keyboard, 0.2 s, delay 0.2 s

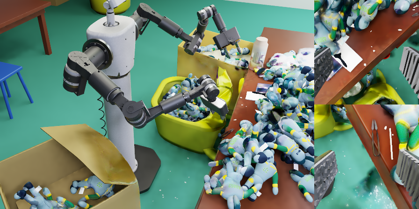R 312 972 1332, 35 88 31, 63 2 -78, 59. L 447 812 1705, 45 77 -46, -87 24 -44, 66. Camera 1767, 0 56 83, 100 0 0

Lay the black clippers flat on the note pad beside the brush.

R> x1
